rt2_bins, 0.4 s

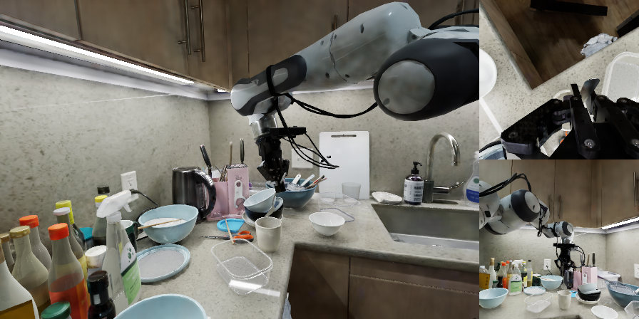R 666 -47 378, -32 -1 -95, -9 100 2, 12. Camera 172 470 585, 79 -59 -16, -60 -80 -4

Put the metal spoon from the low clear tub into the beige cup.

0 128 129 128 128 128 128 255
